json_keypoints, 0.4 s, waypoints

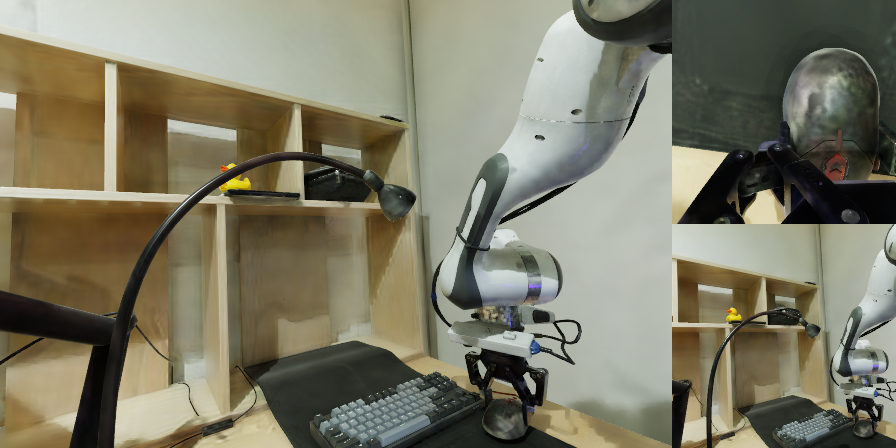R 547 -264 35, 0 0 -100, 99 11 0, 61. Camera 239 328 370, 82 -57 7, -57 -82 -5
{"arm": {"points": [546.8, -264.6, 154.9, 506.8, -269.0, 34.7, 587.8, -259.9, 35.0]}}

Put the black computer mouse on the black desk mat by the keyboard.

{"arm": {"points": [551.5, -243.4, 151.7, 530.4, -244.1, 31.7, 571.9, -241.3, 31.6]}}
